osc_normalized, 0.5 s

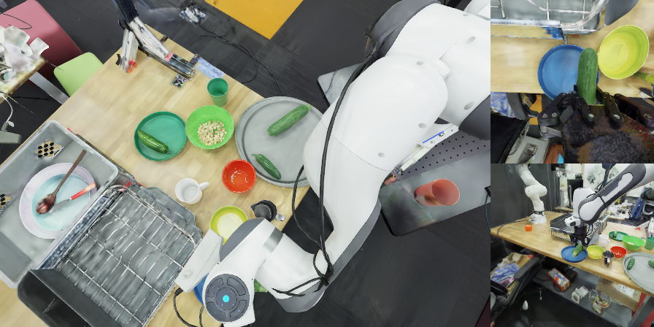R 671 227 82, 2 -3 -100, -80 -60 0, 44. Camera 615 165 854, -9 -27 -96, -94 33 0

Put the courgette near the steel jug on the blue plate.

[-0.019, -0.009, -0.116, 0.004, 0.005, 0.009, 0.02]
